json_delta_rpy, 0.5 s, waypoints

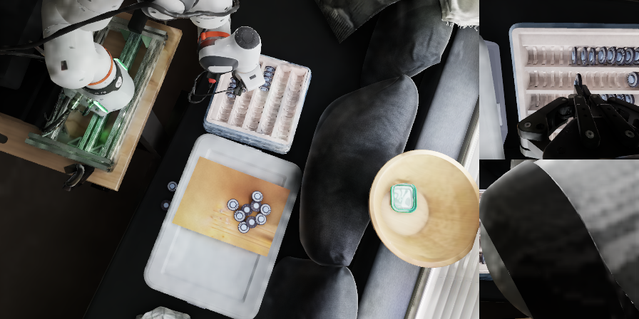R 365 204 -108, -4 0 -100, -5 100 0, 6. Camera 553 -318 1200, -7 20 -98, 94 34 0

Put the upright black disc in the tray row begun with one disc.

{"arm": {"position": {"x": 9.0, "y": 120.5, "z": -45.0}, "rotation": {"roll": 0.1, "pitch": -2.1, "yaw": 0.0}, "grip": 0.00}}
